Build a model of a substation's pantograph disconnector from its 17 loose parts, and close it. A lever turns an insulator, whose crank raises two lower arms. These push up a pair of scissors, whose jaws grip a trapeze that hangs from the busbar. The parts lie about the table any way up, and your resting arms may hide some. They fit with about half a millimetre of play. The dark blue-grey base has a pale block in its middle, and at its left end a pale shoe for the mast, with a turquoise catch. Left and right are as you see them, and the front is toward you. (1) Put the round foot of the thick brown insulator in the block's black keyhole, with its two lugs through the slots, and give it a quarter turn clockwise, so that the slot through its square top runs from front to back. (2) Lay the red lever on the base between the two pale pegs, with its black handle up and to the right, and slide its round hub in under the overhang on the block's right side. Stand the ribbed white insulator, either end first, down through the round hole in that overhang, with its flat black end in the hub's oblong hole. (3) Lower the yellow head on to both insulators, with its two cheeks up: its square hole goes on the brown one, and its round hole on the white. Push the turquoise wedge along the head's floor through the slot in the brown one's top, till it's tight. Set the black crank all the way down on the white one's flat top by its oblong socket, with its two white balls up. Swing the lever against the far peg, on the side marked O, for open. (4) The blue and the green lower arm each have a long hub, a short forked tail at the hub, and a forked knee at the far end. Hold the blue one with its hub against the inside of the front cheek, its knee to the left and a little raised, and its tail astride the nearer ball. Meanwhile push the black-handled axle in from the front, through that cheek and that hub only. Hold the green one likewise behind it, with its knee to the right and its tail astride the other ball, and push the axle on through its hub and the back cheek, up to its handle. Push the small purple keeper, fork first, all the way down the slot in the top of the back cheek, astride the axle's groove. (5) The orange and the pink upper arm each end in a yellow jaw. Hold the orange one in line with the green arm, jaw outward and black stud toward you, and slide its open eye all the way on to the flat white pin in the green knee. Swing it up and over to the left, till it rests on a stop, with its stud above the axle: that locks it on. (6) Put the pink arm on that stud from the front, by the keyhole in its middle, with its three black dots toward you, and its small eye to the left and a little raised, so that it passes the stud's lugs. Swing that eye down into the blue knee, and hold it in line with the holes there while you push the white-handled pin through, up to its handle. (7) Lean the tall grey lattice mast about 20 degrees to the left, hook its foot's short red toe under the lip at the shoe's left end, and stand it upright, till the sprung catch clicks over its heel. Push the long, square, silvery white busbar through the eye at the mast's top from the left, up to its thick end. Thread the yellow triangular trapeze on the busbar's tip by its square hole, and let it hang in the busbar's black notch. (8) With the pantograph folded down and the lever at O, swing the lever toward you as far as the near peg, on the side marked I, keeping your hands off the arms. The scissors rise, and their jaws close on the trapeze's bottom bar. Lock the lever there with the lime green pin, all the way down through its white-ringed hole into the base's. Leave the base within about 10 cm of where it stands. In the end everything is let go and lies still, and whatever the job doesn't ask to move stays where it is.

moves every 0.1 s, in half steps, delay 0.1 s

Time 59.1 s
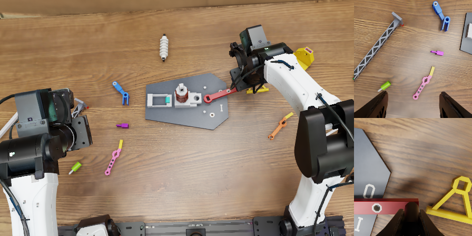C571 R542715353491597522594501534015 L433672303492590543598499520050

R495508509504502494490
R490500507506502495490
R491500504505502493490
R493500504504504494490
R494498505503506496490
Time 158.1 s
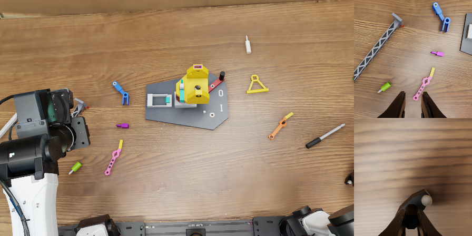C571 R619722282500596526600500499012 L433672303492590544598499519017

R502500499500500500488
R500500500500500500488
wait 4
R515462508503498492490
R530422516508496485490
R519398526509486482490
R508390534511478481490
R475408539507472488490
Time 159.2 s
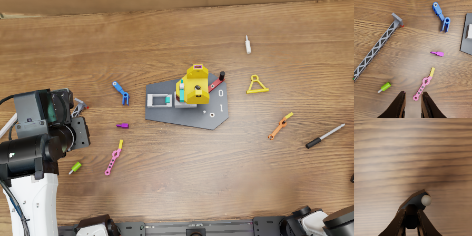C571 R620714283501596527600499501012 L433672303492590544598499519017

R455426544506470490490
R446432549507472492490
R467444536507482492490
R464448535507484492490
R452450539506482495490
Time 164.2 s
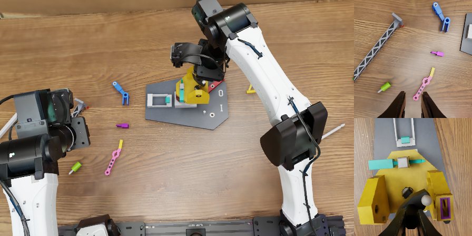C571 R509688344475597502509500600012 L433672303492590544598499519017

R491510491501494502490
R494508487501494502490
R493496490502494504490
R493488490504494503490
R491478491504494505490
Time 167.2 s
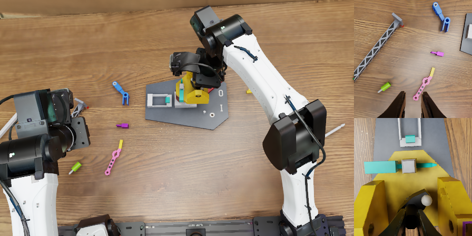C571 R508695343474596501505501600012 L433672303492590544598499519017

R511508504
R506510504
R503512501
R501508502500500500490
R504508503
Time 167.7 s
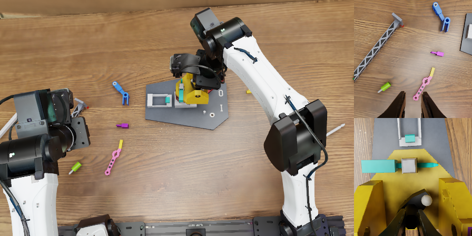C571 R508696343473596501505500600012 L433672303492590544598499519017

R504508505
R504508503
R504508505
R504508505
R504508505
R504508503
R504508503
R503508501
R503508501
R503506501
R502506499
R500506500
R502506499
R502506499
R502506499
R500506500
R500506500
R500504500500500500514 L487472495504490503500
R500502500500500500513 L471446490508482503500
R500502500500500500510 L471446496511482504500
R504476505 L453458490509476505500
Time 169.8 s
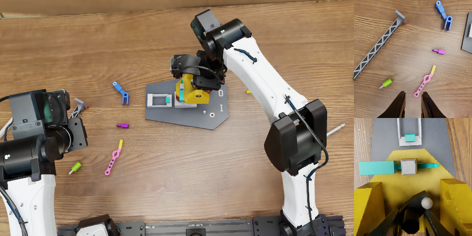C571 R508698343473596501505500600024 L431668301490589545597499524017

R509456509505500502500 L436480474501470502500
R507446514508502503500 L434482470501470502500
R511430517509504505500 L430484476503470501500
R515420513506506504500 L426488481503470501500
R512422512507506505500 L429492486503472501500
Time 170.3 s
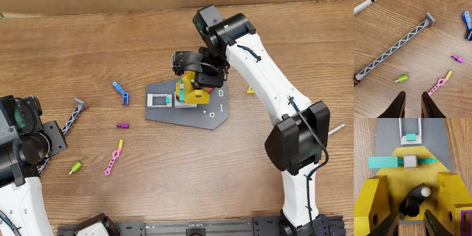C571 R509692342474597501506501600024 L419668295481590540590500544017

R499440503508522507500 L445488492501476502500
R487456486506536508500 L453482494501478502500
R477462471507546510500 L468480498504484503500
R470454461510552511500 L480484501503490501500
R459452462515552513500 L490488503503494501500
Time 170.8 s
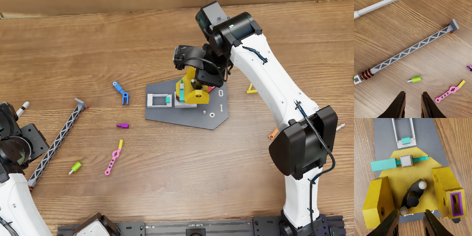C571 R507688341470595507523500597024 L409667292476590536583500556017

R456462468515556513500 L491488504503494501500
R455476473515558513500 L493488504
R455484475515560513500 L491488504
R452486479517560512500 L492490502
R451484482518562514500 L496494500
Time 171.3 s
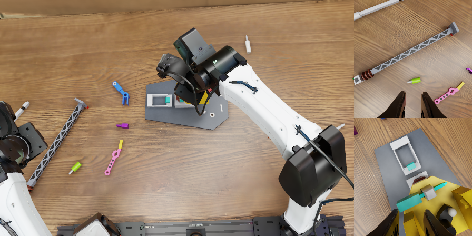C571 R496690335467592523546495588024 L409666293475590537582499558017

R448486485519562515500
R449490487520562517500
R449492492521562516500
R449494492522562518500
R445496496521562521500
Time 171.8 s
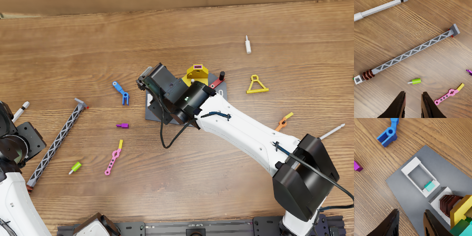C571 R481696329468586540570493571024 L408666293474590536581499559017

R443506497519562520500
R440516500518562518500
R435514503520562522500
R430500507523560524500
R431490509525560528500
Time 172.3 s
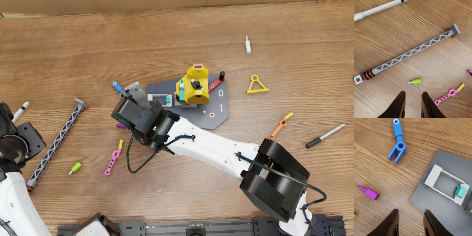C571 R467705325475580555588495547024 L408666293474590536581499559017

R433492513525560528500
R437496513525558528500
R461486515521546521500
R469484518520542519500
R469480522520540519500
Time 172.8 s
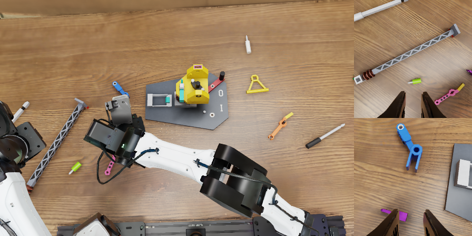C571 R455712323485574566597500522024 L408666293474590536581499559017

R466482521520536519500
R476482514518528514500
R486478518517522512500 L500502500
R492472524516518510500 L502504499
R494472525515516508500 L502506499
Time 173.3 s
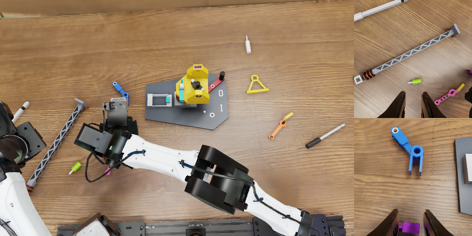C571 R451716325491570570600504508024 L408666293474590536581499559017

R496476529515514508500 L503506496
R498478528514514506500 L503508496
R499480530514514506500 L503510496500502500500
R500480531514516506500 L505510496
R502474530514514506500 L505510496
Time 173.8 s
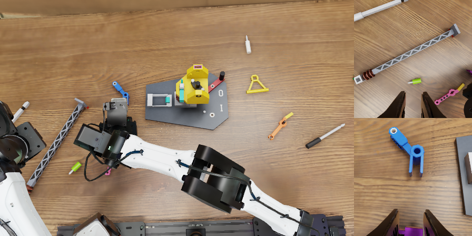C571 R450718326493570571600505505024 L408666293474590536581499559017

R501468529514512506500 L505510496
R500464527512512507500 L505512496
R499464525512512505500 L505512497
R499464525512510505500 L504510498
R501468524513510505500 L502506499
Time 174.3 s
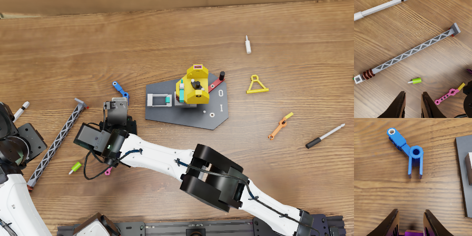C571 R450718327493569572600506504024 L409666292474590536581500559017

R503474519511508504500 L502504499
R502480513508506503500
R501488506505504502500
R501496502
hold
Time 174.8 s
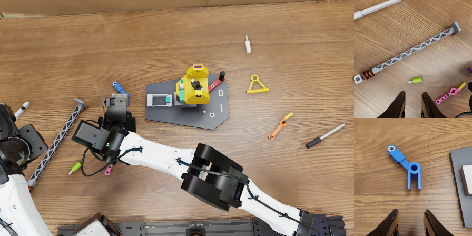C571 R450715330495565576600507500024 L409667292474590536581500558017

hold
hold
hold
R501516515502498495519
R502532532505496491519
R502538541505496491509
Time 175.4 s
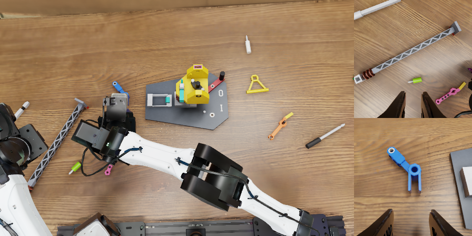C571 R450715331495564577600508499039 L409667292474590536581500558017

R506538539502496490500
R502528535501496493500
R494518529501494497500
R495510518501494497500
R496514515498494496500
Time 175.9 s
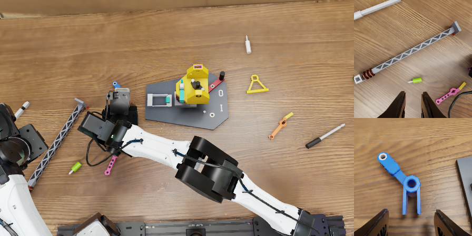C571 R450722339496562578600507499043 L409667292474590536581500558017

R495516513498494496500
R494518514
R495516509496496497500
R497514508
R498512510
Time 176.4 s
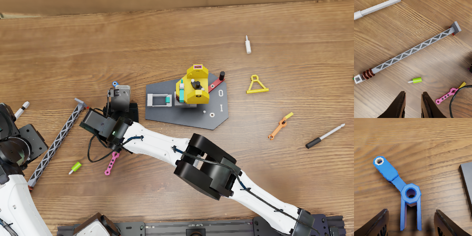C571 R450724342497562579600507499043 L409667292474590536581500558017

R499514512
R497518513496496497500
R495516509496496497500
R495512503496494497500
R496508497496494497500
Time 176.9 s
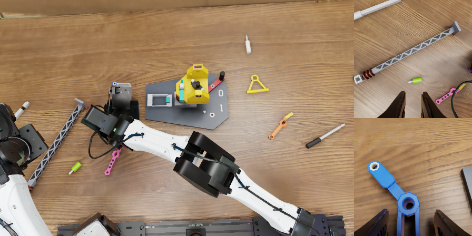C571 R451725344498562579600507498043 L409667292474590536581500558017

R496506497496494497500
R496506497496494497500
R496506497496494497500
R496506497
R496504497
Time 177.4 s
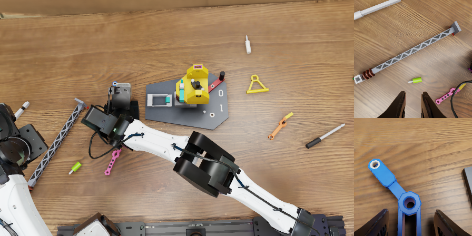C571 R450726344497562578600506499043 L409667292474590536581500558017

R499504498
hold
hold
hold
R502502499500502500460
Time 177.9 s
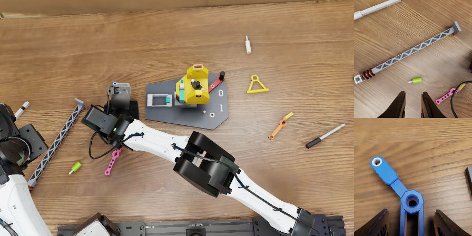C571 R450726344496563578600505501043 L409667292474590536581500558017

R502502499500502500460
R500500500500500500481
R502500499500500500484
R502502499500500500484
R502502499500502500484
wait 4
R499462503504500498490 L512480512507498488531
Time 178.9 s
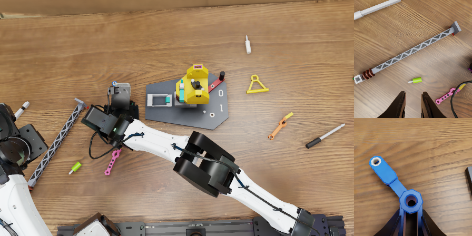C571 R450726344496563578600505501017 L409667292474590536581500558017

R498424505506498499490 L527458523515494477531
R505410497513492491490 L547446537517494467516
R513396489519488484490 L561442548517496463500
R519388484520486481490 L567452545514498464500
R534376492524486481490 L572460547511496463500
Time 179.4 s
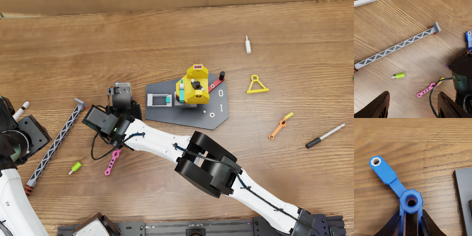C571 R454723343500563578600496503017 L416661296487590541579485559047

R544372494529486481490 L576464545510496462500
R554380496528486480490 L575468544508494462500
R556384497530486479490 L577470547506494462500
R555388495531484481490 L578470551506496462500
R555394495529484481490 L577472552507496463500
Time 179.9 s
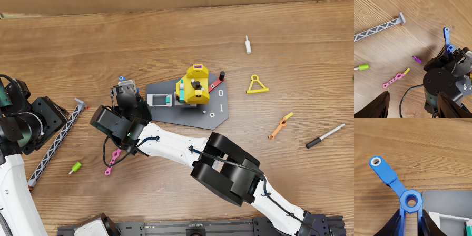C571 R461709342497551586598486511017 L430656305506589545574466558047

R559398498529486481490 L577474552507496463500
R560398500530486483490 L578472555507496463500
R559404498530488483490 L576474554506496466500
R559406498531488485490 L578482555505496464500
R558408496531486485490 L578488555503496465500
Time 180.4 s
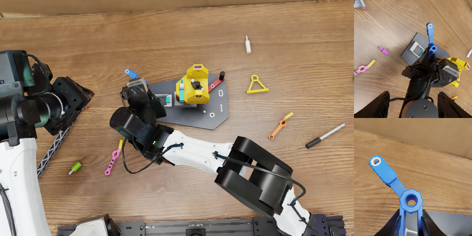C571 R471696342491534593596480517017 L445654314524585548566450556047

R558414496528486484490 L577492552500496464500
R557418494528486484490 L576502550498496463500
R552418492531484485490 L577508552498496463500
R547422491529482486490 L577516547494498465500
R542430490528482484490 L571524545492498466500
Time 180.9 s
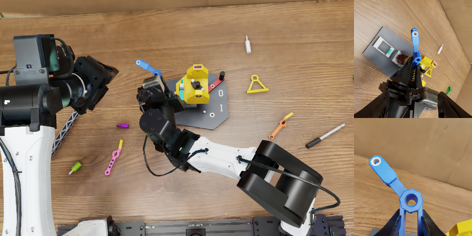C571 R483683343486514598594472518017 L460652328540574554553433552047

R536436491526484485490 L562526541493498468500
R529442490524484486490 L554526534493498472500
R523448489521484488490 L546524526493498477500
R514452488515486490490 L536520518493500481500
R506452490515488495490 L528518515493500486500
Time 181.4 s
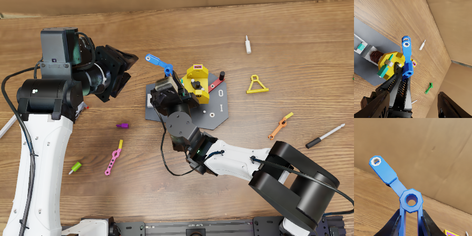C571 R490678343481503598591463518017 L469654335550566557542425551047

R502450490517488498490 L522518518495500489500
R503454492516490501490 L520516519496502493500
R505460491513492500490 L520518517496502495500
R503464492513492498490 L519518515496502495500
R503466492513492498490 L518518518
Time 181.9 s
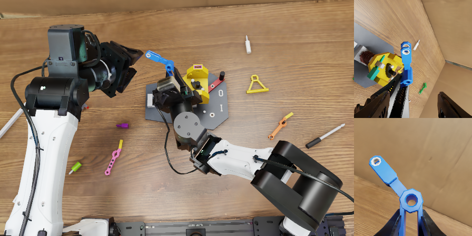C571 R490674343479496598591462518017 L471655338552563558539422550047

R504468494513492498490 L515518517496500497500
R501474493510492497490 L513518514
R500480491505492497490 L510514506
R500484491505492497490 L506516504
R500484491504494500490 L506516504
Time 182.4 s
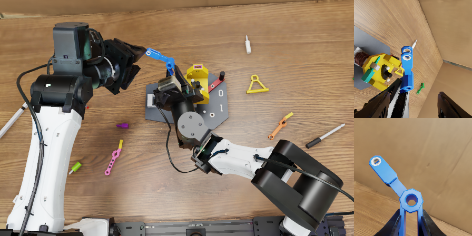C571 R491671344478492597591461518017 L473655340553562558538421549047

R500482491504494500490 L504516505
R500482491504494500490 L504514505
R500480491504494500490 L504514505
R501478493505496502490 L502508504
R503478496 L501504502
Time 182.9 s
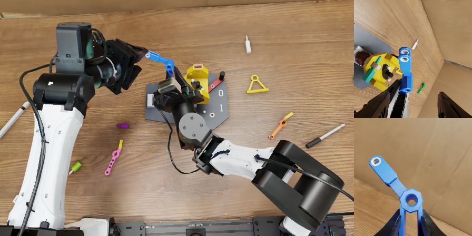C571 R490671343475491596590460520017 L474657341553563557538422550047

R502488499
hold
hold
hold
L510518511499500498500
L517532521498498496500
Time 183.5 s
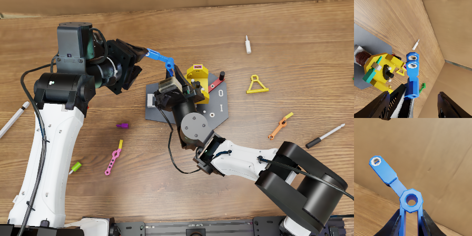C571 R491669343475490596590461520017 L474657342553562558538422550047

L519540520494498496500
L518536518495496498500
L516522519
L512516516
L509518513
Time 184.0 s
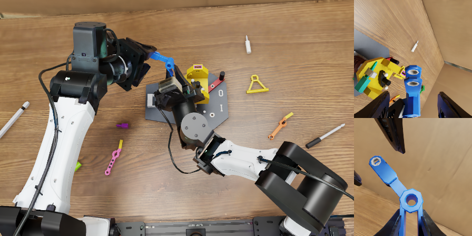C571 R491669343475490596590461520017 L478663346553562558537422550047

L507514510
L507512510
L507510510500500500500
L508510512
L508510512
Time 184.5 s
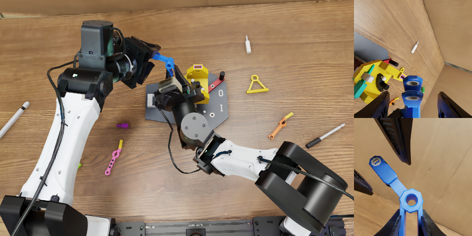C571 R491669343475490596590461520017 L480665348553562557536422551047

L505508506
L502504504
hold
hold
L501498502502500499460
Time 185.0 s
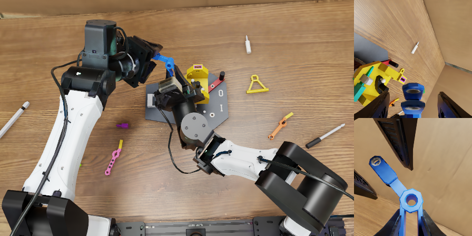C571 R491669343475490596590461520017 L481666349553562557536422551047

L500498500502500499460
L500500500500500500475
L500500500500500500485
L500500500500500500485
L500500500500500500485
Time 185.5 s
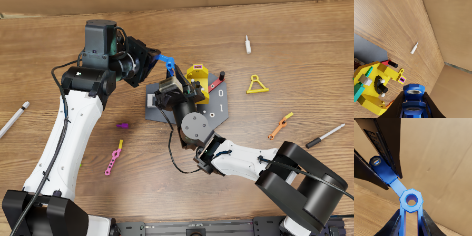C571 R491669343475490596590461519017 L481666350553562557536422551016

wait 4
R500502500498502501514
R502502499500502500510 L500500500
R505502478500502500507 L500498500
R507500454
R515502430500500504500
R515500417498498510500
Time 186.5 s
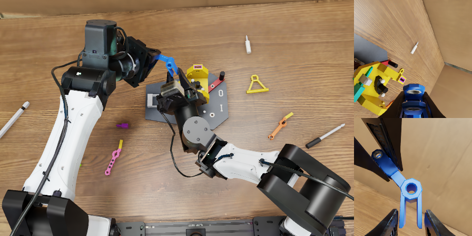C571 R492670337474490596590461520026 L481666350553562557536422551016

R515502439497500508500
R521496443488498517500 L498498501
R528488439477496527500 L496498502501498502490
R532484442469492533500 L496506493508494503490
R533478455466492539500 L497510486515492504490
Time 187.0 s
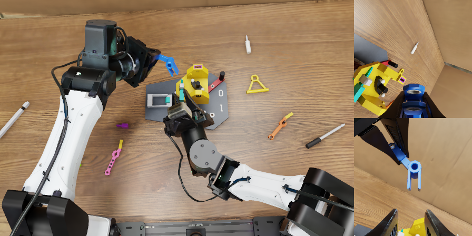C571 R497670324471500596590465527026 L481667350553561559536421550016

R533482473463494538500 L505518478521492503490
R528482480461492539500 L508506480532490502490
R522480487461490539500 L513504485539490503490
R517470494460488542500 L514512487538488504490
R514466497462490541500 L514522488538490504490
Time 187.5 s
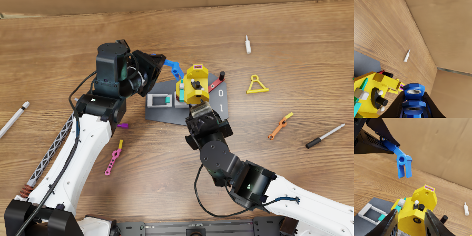C571 R506671319469523592591480535026 L485671349550548572536413533016

R513470498463488538500 L517528489536490505490
R512476501461490535500 L521530488537490502490
R513480503460490531500 L526530489538492501490
R505480502458486532500 L523540489528492502490
R499480498457482535500 L522554485515494504490
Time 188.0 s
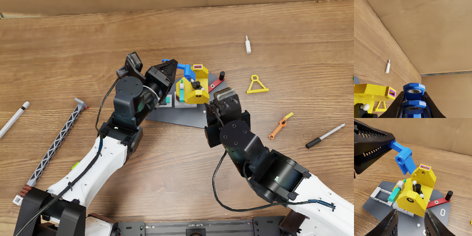C571 R515672319464544582592502539026 L492674347549521585532405505016

R494480501459482534500 L510536488508494503490
R491480504459482534500 L500514496506496504490
R487484511461486530500 L494502501504496503490
R484494512464486527500 L494500501
R483500511470488521500 L496502500
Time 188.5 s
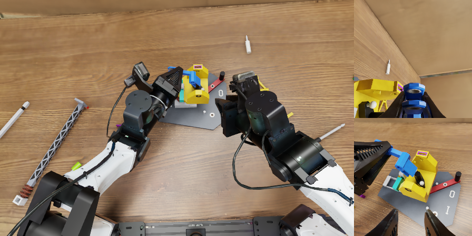C571 R520671321455559567589526538026 L495679346547516587532405501016

R482502509477490516500 L496502500
R481502507482492513500 L496502500
R482504509483494511500 L497502499
R485508510484496508500
R486504512488498508500
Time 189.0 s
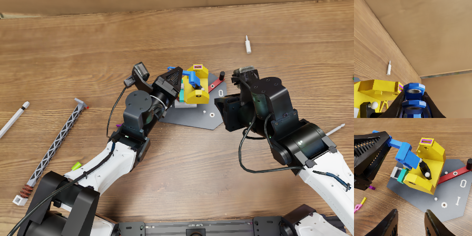C571 R520674321448565556586537537026 L494679346547517587533405501016

R489498510492498506500
R489494510494500505500
R492492511496500506500
R492492511496500506500
R492492511
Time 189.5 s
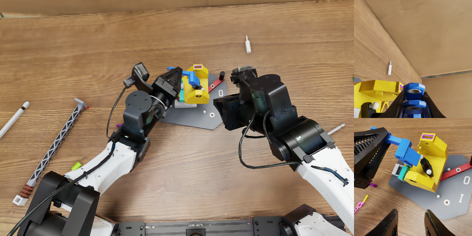C571 R519675321447566554585539536026 L494679346547517587533406500016

R491494509
R494496505
R497498504
hold
hold
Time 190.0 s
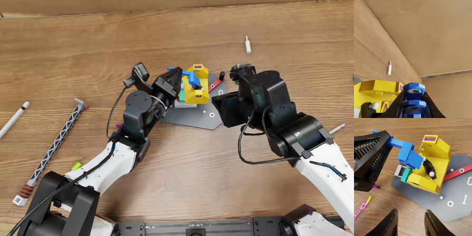C571 R518674322446566552584541535026 L494679346547517587533406500016

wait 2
L500510496
L501520493498498501490
L501524493
L505524496
L507518496
